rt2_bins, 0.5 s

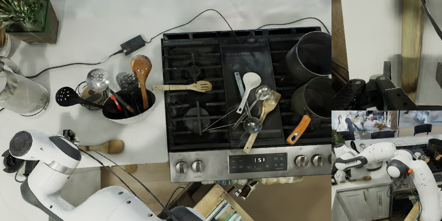R 707 135 38, -1 0 -100, 76 -65 0, 50. Camera 422 -114 942, 16 -15 -98, -69 -73 0

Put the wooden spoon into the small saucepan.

0 128 127 118 128 129 126 106
